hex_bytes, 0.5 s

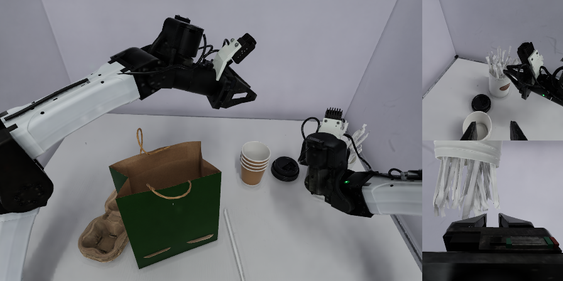R 312 445 521, 42 15 89, -91 12 41, 16. L 90 304 514, 90 36 24, 26 0 -97, 31. Camera 676, 2 66 75, 100 -3 0

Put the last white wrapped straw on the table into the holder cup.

89B89F5AB635990705D09800800800800800800A82
